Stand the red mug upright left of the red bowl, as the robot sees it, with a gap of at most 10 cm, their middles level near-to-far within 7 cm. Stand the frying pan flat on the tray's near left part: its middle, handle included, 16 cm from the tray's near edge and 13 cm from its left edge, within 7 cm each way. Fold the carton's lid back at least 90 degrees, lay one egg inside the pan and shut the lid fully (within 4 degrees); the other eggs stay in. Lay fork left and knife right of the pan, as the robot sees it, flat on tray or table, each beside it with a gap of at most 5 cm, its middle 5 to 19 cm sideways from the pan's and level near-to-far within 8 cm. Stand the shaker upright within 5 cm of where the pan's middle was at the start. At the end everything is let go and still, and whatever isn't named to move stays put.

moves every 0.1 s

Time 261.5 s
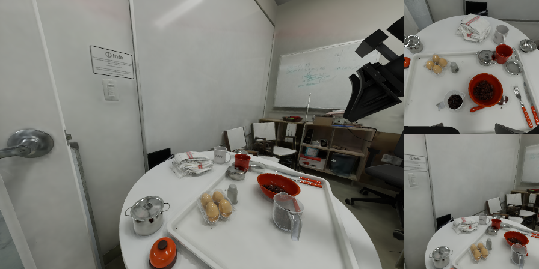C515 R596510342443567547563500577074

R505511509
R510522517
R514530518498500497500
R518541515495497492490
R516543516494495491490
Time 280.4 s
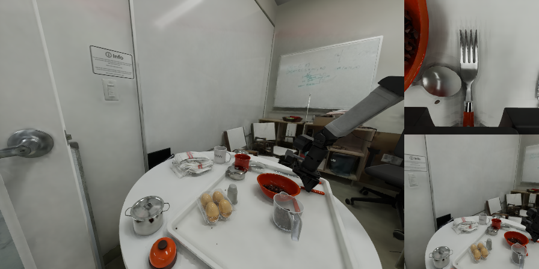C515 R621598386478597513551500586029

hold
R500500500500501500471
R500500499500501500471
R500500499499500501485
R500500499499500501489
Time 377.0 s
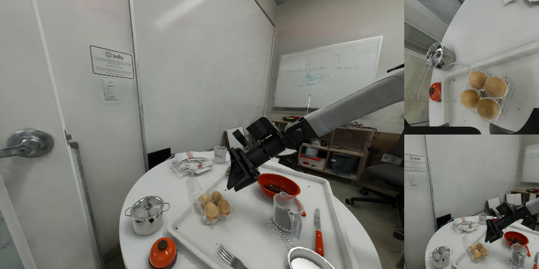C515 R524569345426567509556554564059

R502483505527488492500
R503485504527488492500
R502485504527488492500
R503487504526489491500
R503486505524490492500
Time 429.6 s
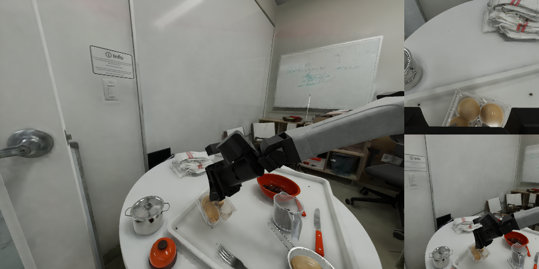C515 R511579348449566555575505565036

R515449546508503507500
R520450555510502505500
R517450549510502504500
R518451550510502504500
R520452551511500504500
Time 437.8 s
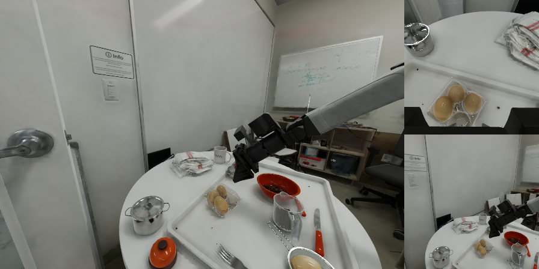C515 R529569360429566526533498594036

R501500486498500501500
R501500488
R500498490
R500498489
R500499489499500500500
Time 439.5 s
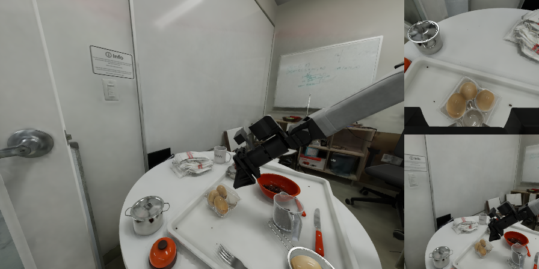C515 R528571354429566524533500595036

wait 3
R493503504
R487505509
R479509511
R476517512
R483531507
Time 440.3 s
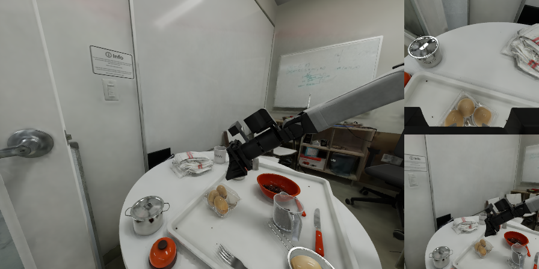C515 R522565358426562526533499595036

R490540503497500496500
R492538501498500496500
R493533502498500497500
R494529502
R496529502
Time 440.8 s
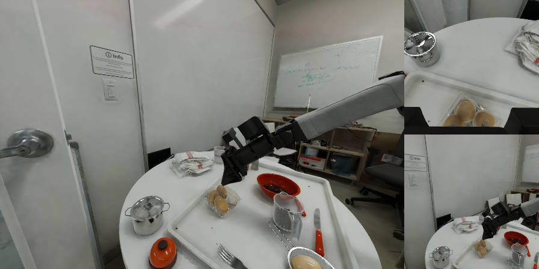C515 R519571359427563525533500595036

R498529501498501497500
R499530501498500497500
R499529500
R499527500
R499526501
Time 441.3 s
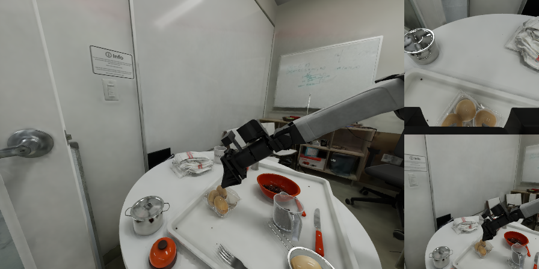C515 R519573359428564525533500594036

R499525501
R499525500
R499525500
R499525500
R499525500
R501522500
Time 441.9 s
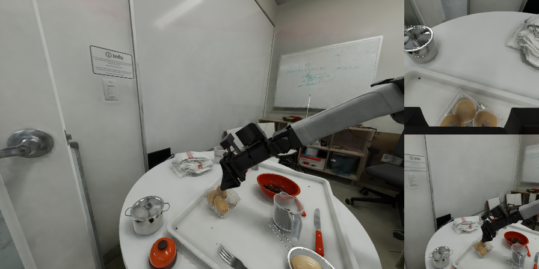C515 R519578359428565525533500594036

R501514500
R499503501
R500503500
R501504500
R501503500
R501503500
R501503500
R501503500
R501503499
R501502499
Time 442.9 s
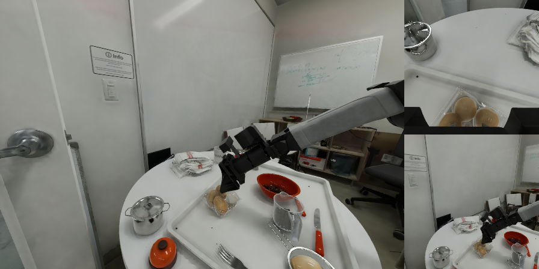C515 R518579359428565525533500594036

R501502499
R501502500
R502502500
R501502499
R501502499
R501502499
R501502500
R501502500
R501502499
R501501498500501500500
R500501498500502500500
R499502496500504499500
R498502494500506499500
R496502491500508500500
R495501490499509500500
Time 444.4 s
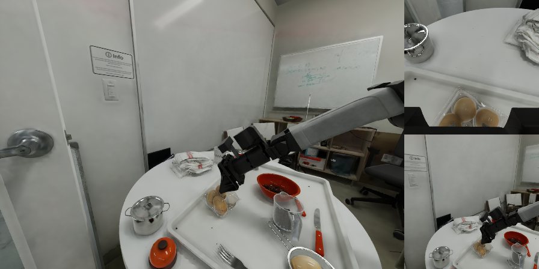C515 R517579358430565529538500593036

R494502488499511500500
R494502488499512500500
R493501488499513500500
R492501487499513500500
R493501487499513500500
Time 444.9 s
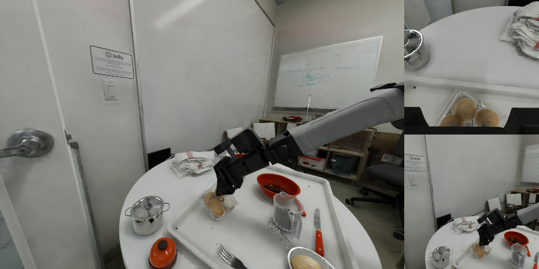C515 R515579355434565538550500587036

R494501488499512500500
R497501491499510500500
R497501492498509500500
R497501492498509499500
R497501492499507500500
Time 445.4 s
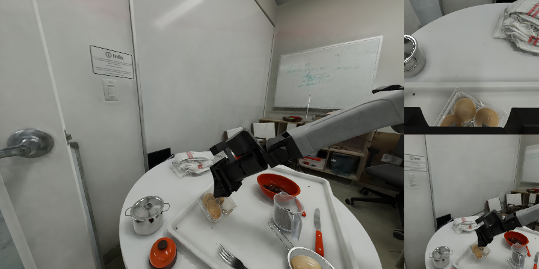C515 R513579353439565545560500580036

R496501491499506500500
R497501491499506500500
R496501491499505500500
R497501491499504500500
R498501492
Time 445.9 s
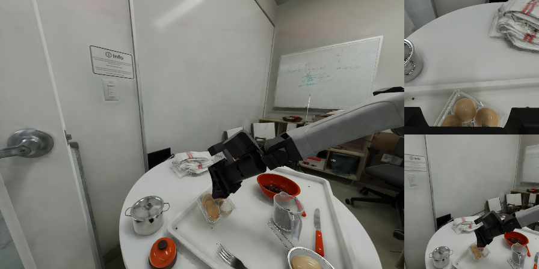C515 R512579352442565550565500576036

R498501493
R498501493
R499501493
R499501493
R499502494
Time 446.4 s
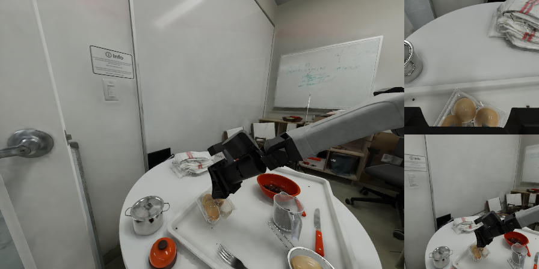C515 R512579351443565550566500575036

R499501495
R499501497
R500501498
hold
hold
R499496500
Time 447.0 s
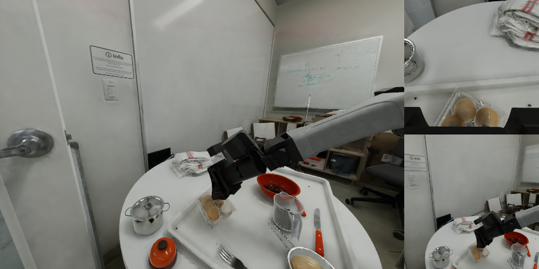C515 R512579350443565550566500575036

R498491500500500502500
R496484501501500503500
R495476502501500505500
R493465503502500506500
R491455504503500508500
R491455504503500508500
R491456504503500508500
R491456504503500508500
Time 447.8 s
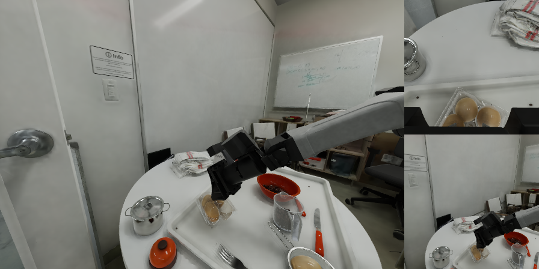C515 R511579349443565549565500576036

R492456506503500508500
R492456507503500508500
R492456507503500508500
R493458507503500507500
R494465507502501506500
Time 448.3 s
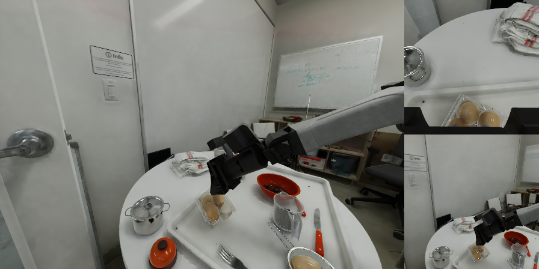C515 R510572349440563550565502576036

R496477505502501504500
R498491503
R500501502
R501503502
R501503501
R501503501
R501503501
R501503501
R501503501
R501503501
R501502501
R501502501
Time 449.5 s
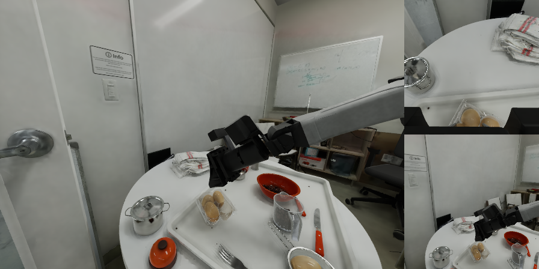C515 R509567350438560550565503576036

R501503501
R500503500
R500502500
R500502500
R500502500
R508503513
R516503525
R523505533
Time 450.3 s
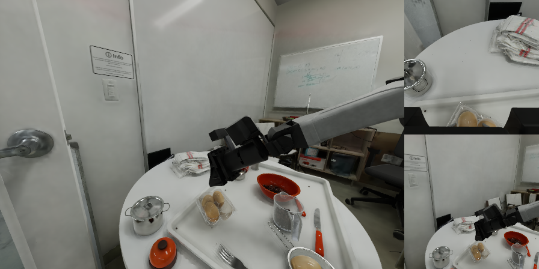C515 R511569353439560552566503575036

R530503539501498497500
R528493539503497499500
R524484536504495500500
R515479525503494501500
R515480525503493501500
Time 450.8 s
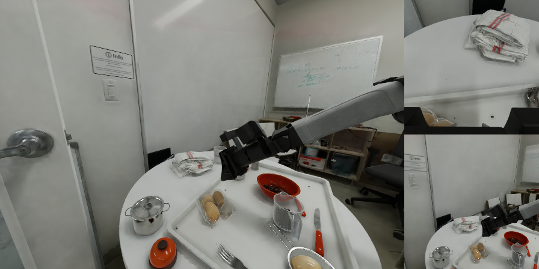C515 R522573369442560555568498574036

R517483527504493500500
R522487531504493499500
R520488526503494499500
R520488527503494500500
R519486528504494500500
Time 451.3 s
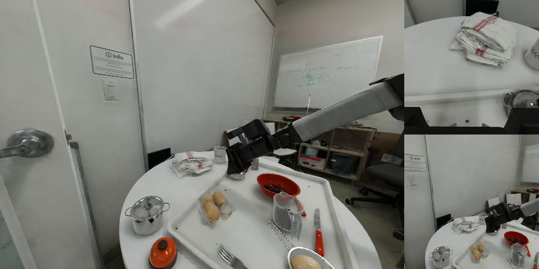C515 R530573381442560555565494576036

R521484531504493500500
R517484526504494500500
R519485527504494501500
R519485528504494500500
R522487530504493500500
